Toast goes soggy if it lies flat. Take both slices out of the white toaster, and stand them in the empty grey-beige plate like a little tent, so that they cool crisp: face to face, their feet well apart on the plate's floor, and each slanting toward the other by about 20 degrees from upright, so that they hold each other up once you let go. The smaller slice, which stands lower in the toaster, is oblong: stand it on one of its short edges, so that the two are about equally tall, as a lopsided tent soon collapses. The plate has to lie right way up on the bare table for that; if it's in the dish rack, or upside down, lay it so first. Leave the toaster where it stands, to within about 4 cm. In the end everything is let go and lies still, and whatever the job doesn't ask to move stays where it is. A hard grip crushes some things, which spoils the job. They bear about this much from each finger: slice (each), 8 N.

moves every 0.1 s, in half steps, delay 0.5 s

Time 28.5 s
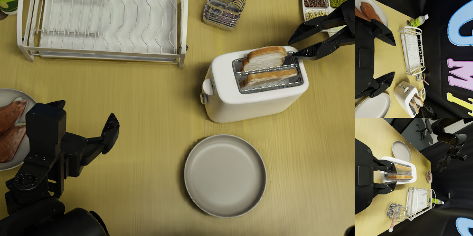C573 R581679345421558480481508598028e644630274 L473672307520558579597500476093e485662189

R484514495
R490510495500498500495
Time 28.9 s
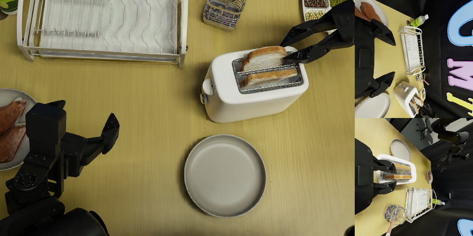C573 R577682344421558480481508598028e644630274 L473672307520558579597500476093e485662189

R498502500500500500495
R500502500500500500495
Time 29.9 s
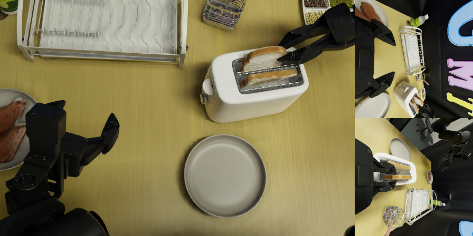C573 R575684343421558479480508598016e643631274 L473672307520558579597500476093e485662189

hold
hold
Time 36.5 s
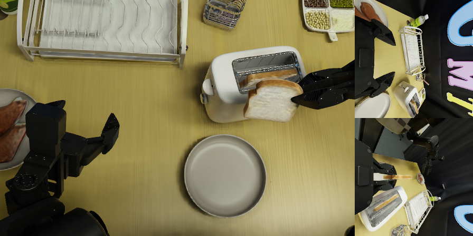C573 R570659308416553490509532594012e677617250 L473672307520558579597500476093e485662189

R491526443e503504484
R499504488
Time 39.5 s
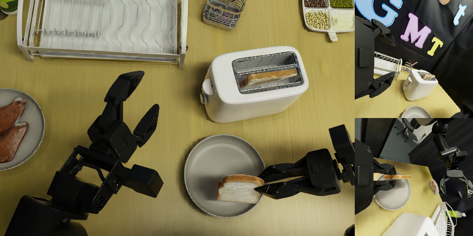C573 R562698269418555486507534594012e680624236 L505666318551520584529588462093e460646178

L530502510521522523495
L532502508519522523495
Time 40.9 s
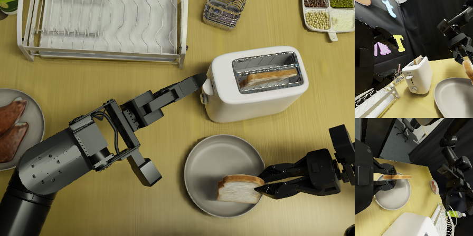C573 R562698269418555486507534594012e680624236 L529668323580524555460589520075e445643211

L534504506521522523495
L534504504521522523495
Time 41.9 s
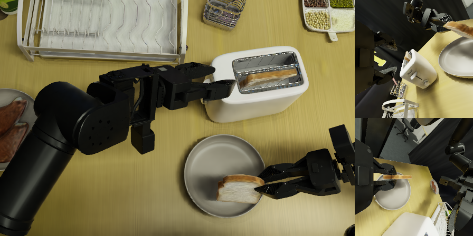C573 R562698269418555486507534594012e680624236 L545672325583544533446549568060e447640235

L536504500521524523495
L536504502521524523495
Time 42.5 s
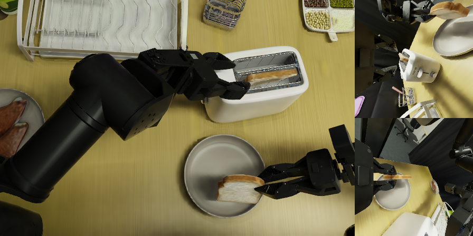C573 R562698269418555486507534594012e680624236 L554674327576559526456518588051e452636249

L522502501513514515495
L514502497506510506495
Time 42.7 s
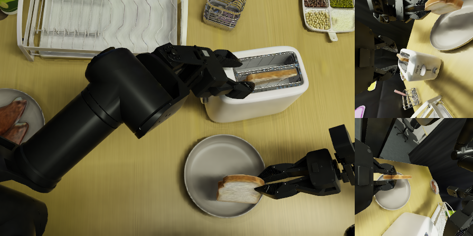C573 R562698269418555486507534594012e680624236 L556675327574563525461510591049e453635252

L512502499506508506495
L510504503508508508495
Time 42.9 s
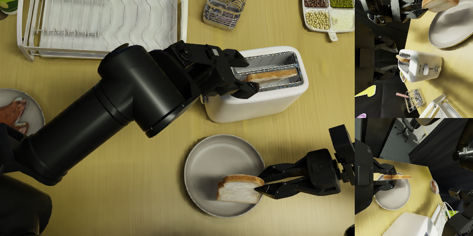C573 R562698269418555486507534594012e680624236 L559675327572565523465505594046e454633255

L514502499508510508495
L514502499508508508495
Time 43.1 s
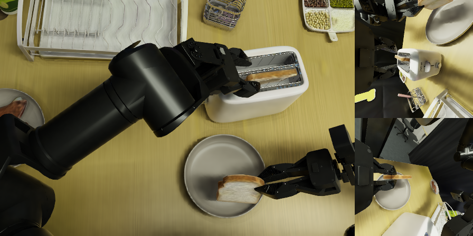C573 R562698269418555486507534594012e680624236 L560676328569568523470498595043e456632258

L516502499508508508495
L512502499506508506495
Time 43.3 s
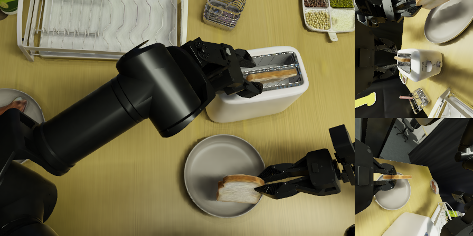C573 R562698269418555486507534594012e680624236 L562676328568570523473495596040e456631259

L506500498502504504495
hold
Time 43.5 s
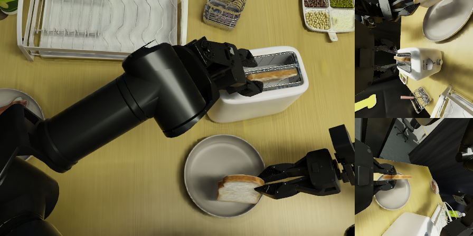C573 R562698269418555486507534594012e680624236 L562676328567571523476492597037e457630261

hold
hold
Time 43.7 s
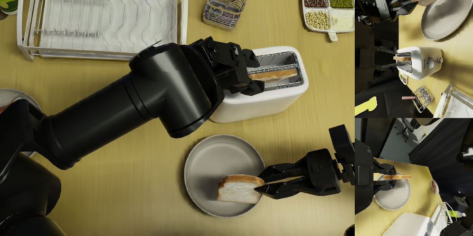C573 R562698269418555486507534594012e680624236 L564676328565572523479488597034e458629262

hold
L514514507
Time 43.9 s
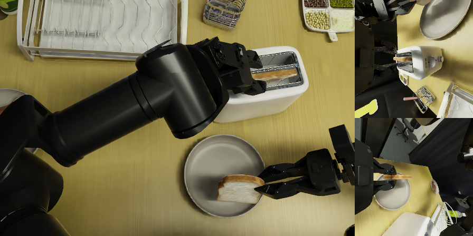C573 R562698269418555486507534594012e680624236 L565677328564574523481486597030e459629263

L525526515498498500500
L529532514
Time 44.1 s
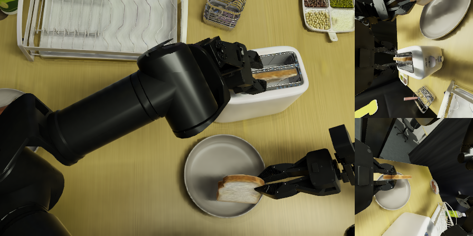C573 R562698269418555486507534594012e680624236 L565676328564574523481486597029e459629264

L528530510
L522528505
L520522505
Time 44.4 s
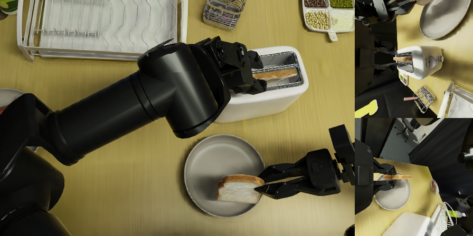C573 R562698269418555486507534594012e680624236 L565677328564574523481486597028e460629264

L510512503500500500495
L504504500500500500495
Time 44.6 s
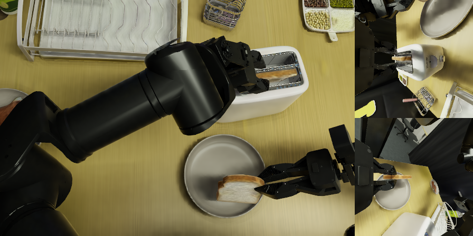C573 R562698269418555486507534594012e680624236 L568680330564574523481487597028e462630265

L500502502502500500495
L500502502502500500495
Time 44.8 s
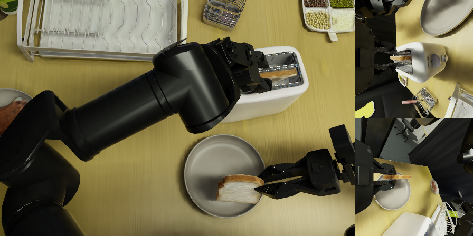C573 R562698269418555486507534594012e680624236 L571683331564574523481487597028e465631266

L500502500500500498495
L500500500500500498495
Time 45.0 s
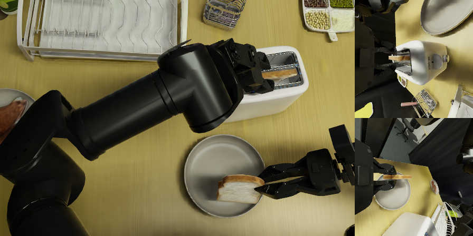C573 R562698269418555486507534594012e680624236 L572685331564574522481487597027e466632266

L496502500500498500495
L498500502500498500495
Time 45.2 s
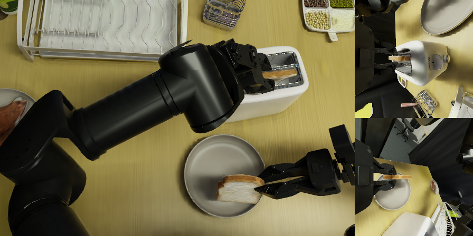C573 R562698269418555486507534594012e680624236 L572685331563574523481487597024e467632266

L500500500500500500495
L500498500500500500495
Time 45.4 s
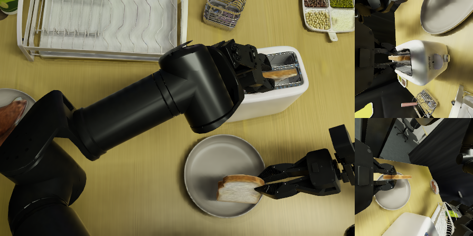C573 R562698269418555486507534594012e680624236 L573685331564573523481487597021e467632266

L500500500500500500495
L500500500500500500495
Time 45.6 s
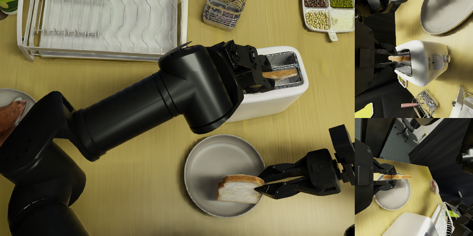C573 R562698269418555486507534594012e680624236 L572685331564573523481487597019e466632266

hold
hold
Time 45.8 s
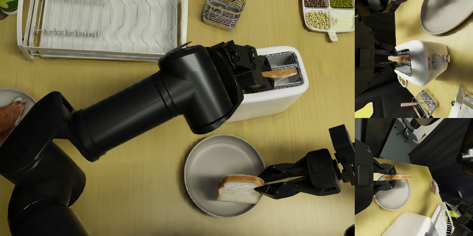C573 R562698269418555486507534594012e680624236 L572685331564574523480487597015e466632266

hold
hold
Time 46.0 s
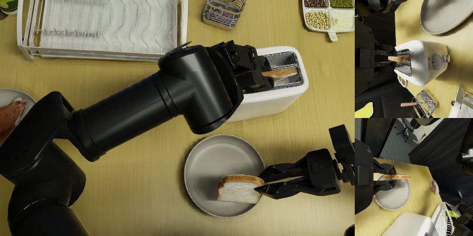C573 R562698269418555486507534594012e680624236 L572685331564574523480487597012e466632266

hold
hold
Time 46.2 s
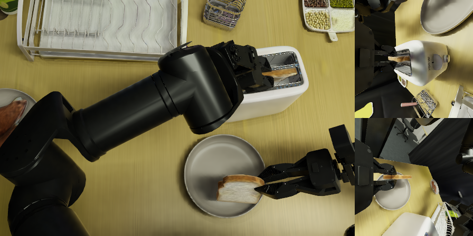C573 R562698269418555486507534594012e680624236 L572685331564574523480487597010e466632266

hold
hold
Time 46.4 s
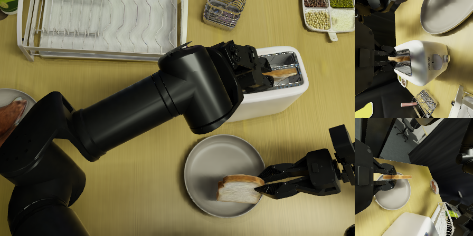C573 R562698269418555486507534594012e680624236 L572685331564574523480487597008e466632266

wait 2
L500484500
L500470500
L502450502
L502440502
L502434504
L504432502
L504432500
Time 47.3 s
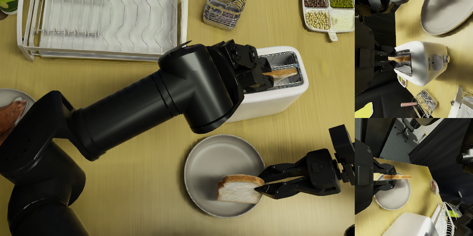C573 R562698269418555486507534594012e680624236 L572682331564574523480487597008e466631267

L506432502
L504460502
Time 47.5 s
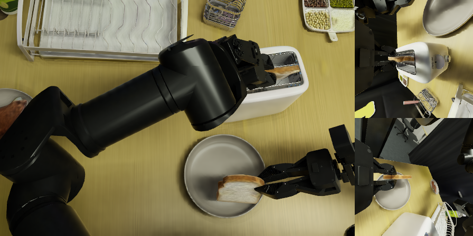C573 R562698269418555486507534594012e680624236 L572679331563574523480487597008e466630268

L504484502
hold
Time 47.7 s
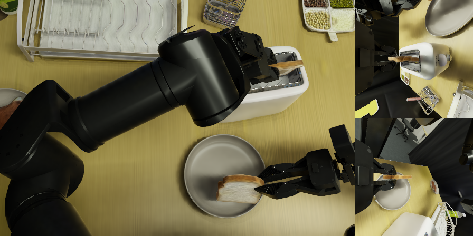C573 R562698269418555486507534594012e680624236 L572671331563574523480487597008e466627270

hold
hold
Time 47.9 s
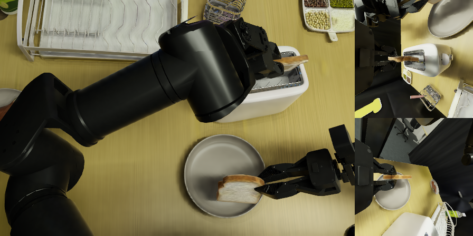C573 R562698269418555486507534594012e680624236 L572664331563574523480487597008e467625271

hold
L492496492492494498500
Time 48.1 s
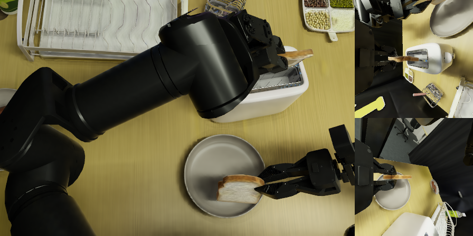C573 R562698269418555486507534594012e680624236 L572662332564573524480486597008e467624272

L481494487484488495500
L469486486480480493500
L463482482474476493500
L463478480472474490500
L461478484474474491500e503516490
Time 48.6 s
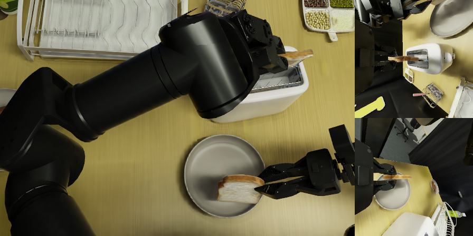C573 R562698269418555486507534594012e680624236 L571663330563574522479490597008e467624272

L461480484474474491500e480494493
L452482491474472493500
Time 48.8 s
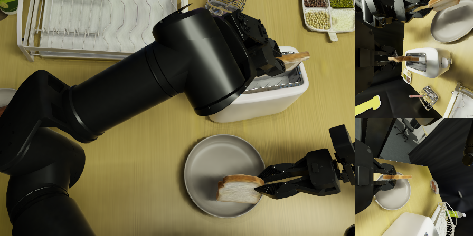C573 R562698269418555486507534594012e680624236 L568662329563575521472497596008e467626271

L448484491472472492500
L451486489472472492500e453478481
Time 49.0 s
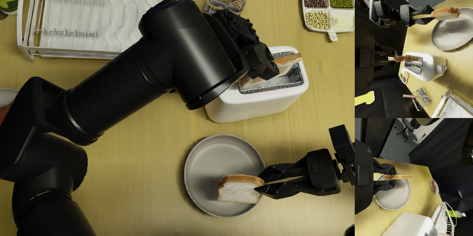C573 R562698269418555486507534594012e680624236 L564660326563575518463508593008e468628269

L449492487470472494500
L447496487472472496500
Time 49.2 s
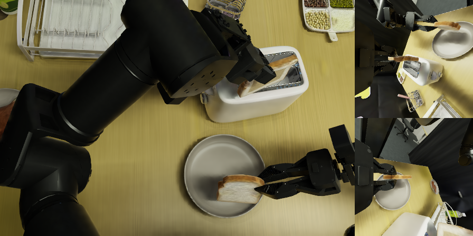C573 R562698269418555486507534594012e680624236 L561658322565574516456519588008e467629269

L449494485472472494500
L449494481472474494500e436458460
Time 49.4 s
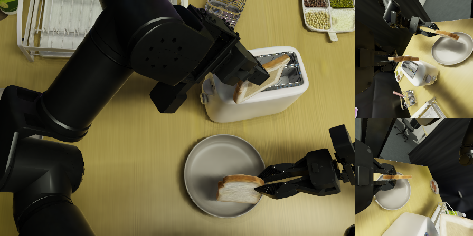C573 R562698269418555486507534594012e680624236 L556656320566574515449529581008e464628268

L451496481472474496500e440458459
L453498477472474496500
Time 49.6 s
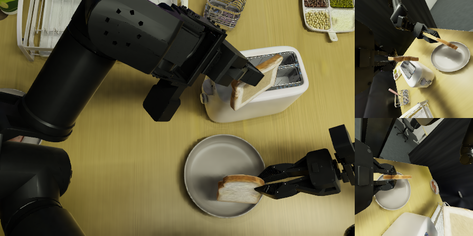C573 R562698269418555486507534594012e680624236 L552654318567573513443539572008e459625265

L457502478472474496500
L459504478472474496500
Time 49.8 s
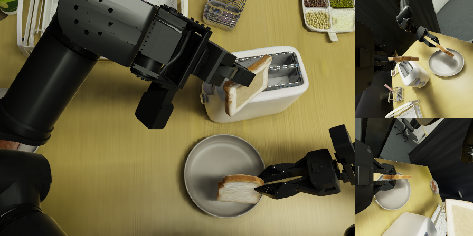C573 R562698269418555486507534594012e680624236 L549653317568573512439546565008e454623263

L463506478472474494500
L465508478472474494500
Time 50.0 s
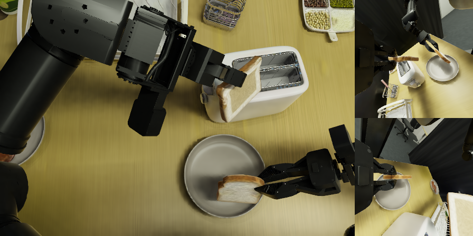C573 R562698269418555486507534594012e680624236 L544652315569572511435554553008e448619259

L467512478470474494500
L469512476470474494500
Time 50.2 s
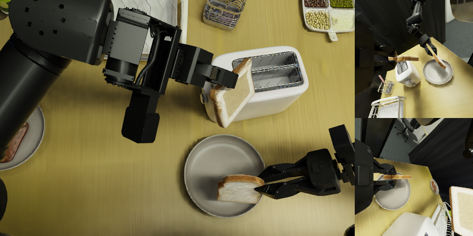C573 R562698269418555486507534594012e680624236 L540651312569571510432561541008e443616255

L473518476472474494500
L477520477472474494500
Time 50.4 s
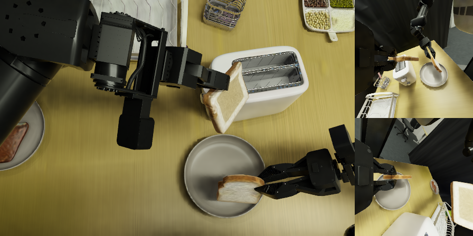C573 R562698269418555486507534594012e680624236 L536650310571570509430567525008e438614249

L481524475472474494500
L483528477472474494500
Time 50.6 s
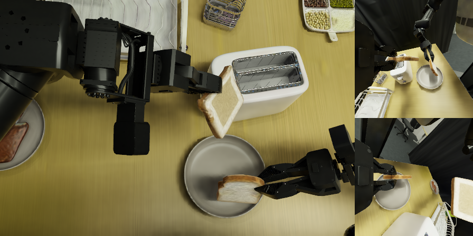C573 R562698269418555486507534594012e680624236 L533651307572569508431571511008e435612244

L489534475472474494500
L493538476472474494500
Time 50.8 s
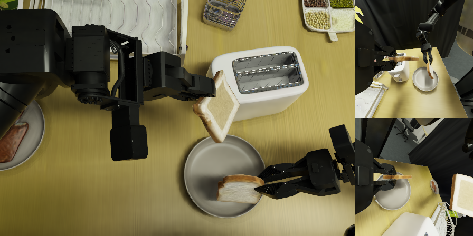C573 R562698269418555486507534594012e680624236 L531652306573568508432573500008e433611240

L499542474470476494500
L503548476470474494500
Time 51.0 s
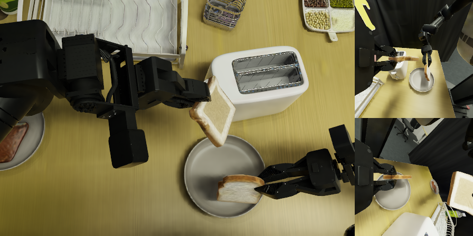C573 R562698269418555486507534594012e680624236 L529653304574567509434574486008e431609236

L511558477472474492500
L517564475472474492500
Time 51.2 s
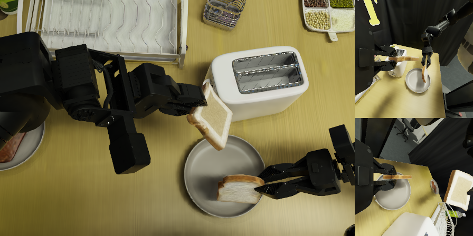C573 R562698269418555486507534594012e680624236 L527657302575566510440573469008e429606231

L523568477474476495500
L527568478476478495500
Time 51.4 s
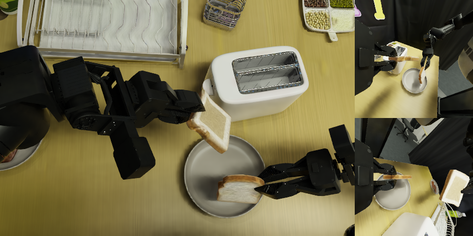C573 R562698269418555486507534594012e680624236 L527660299576565510445571456008e428605228

L523550481482484495500
L523550481482484497500
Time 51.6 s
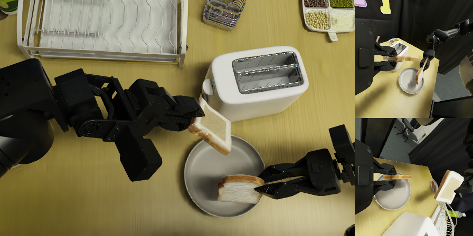C573 R562698269418555486507534594012e680624236 L528666298577563512452568444008e428605226

L527558485478478495500
L527550481482484495500
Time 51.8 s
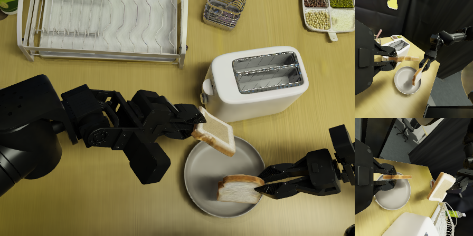C573 R562698269418555486507534594012e680624236 L530673296577563513460563434008e428606226

L525550483482486495500e512540495
L525550487482482495500e514544495
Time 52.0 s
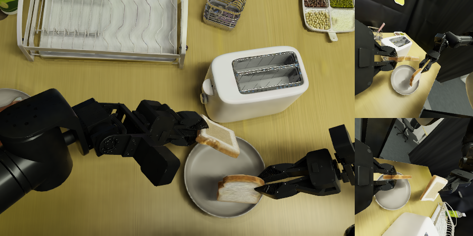C573 R562698269418555486507534594012e680624236 L532678294577562514465559427008e428608226

L523548487484482495500
L515526491490492497500
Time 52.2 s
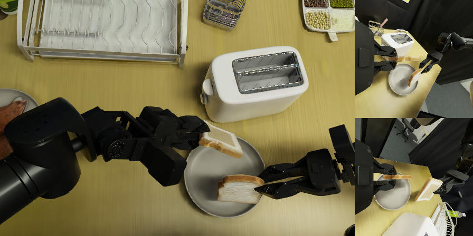C573 R562698269418555486507534594012e680624236 L534682294576562516471556422008e429610226

L513522491492494498500
L508526494492490498500
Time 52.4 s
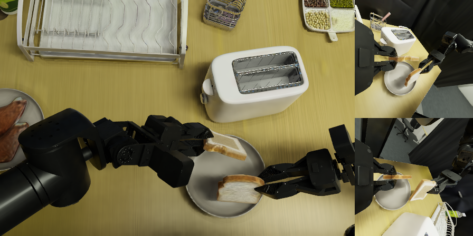C573 R562698269418555486507534594012e680624236 L537689292577562516477550416008e430615226

L511528491490492497500
L508522492492494500500
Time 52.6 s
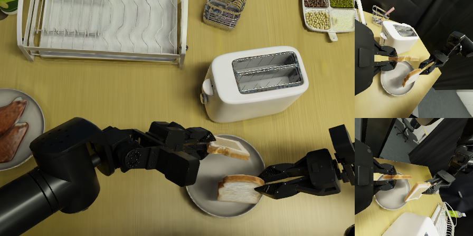C573 R562698269418555486507534594012e680624236 L539694291576562518484545412008e431618225

L506518496494494500500
L506514496494496498500
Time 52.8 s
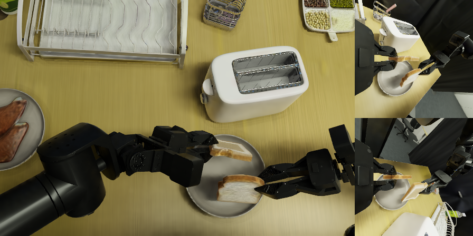C573 R562698269418555486507534594012e680624236 L540695291577562519486544411008e432620225

L506512496496496498500
L506512496496496500500
